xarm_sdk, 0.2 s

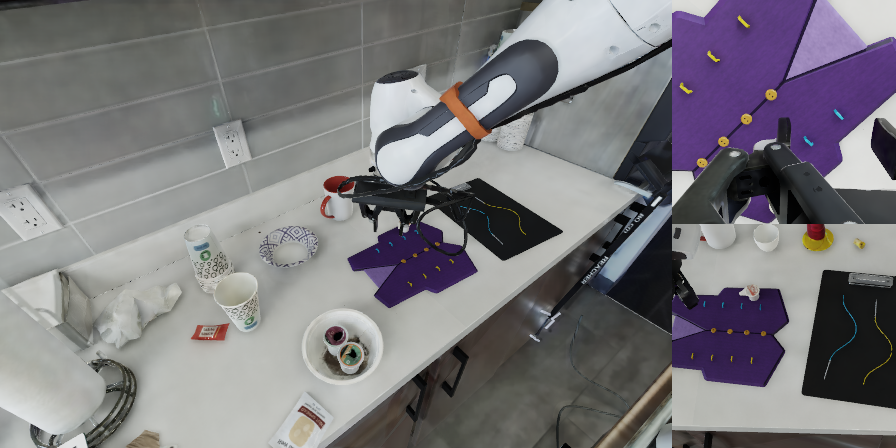R 598 130 119, 2 -2 -100, 74 68 0, 56. Camera 159 500 631, 67 -35 -65, -51 -86 -6
arm.set_servo_cartesian([598.2, 130.2, 119.0, -179.8, 1.6, 132.5])
arm.set_gripper_position(537)

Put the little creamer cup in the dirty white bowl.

arm.set_servo_cartesian([618.6, 101.8, 115.9, -179.6, 0.0, 127.5])
arm.set_gripper_position(538)
